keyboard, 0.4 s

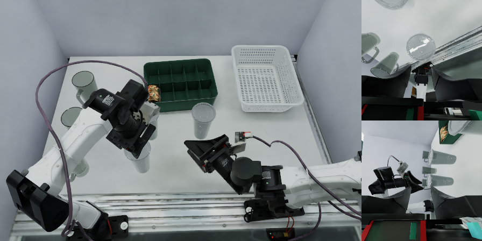R 35 691 345, -60 8 79, 17 98 3, 60. L -154 719 351, 9 98 16, 86 0 -51, 59. Camera 928, 0 84 54, 100 -1 0

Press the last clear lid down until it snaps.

R> d1 r2 s1 j1 L> a1 r1 s1
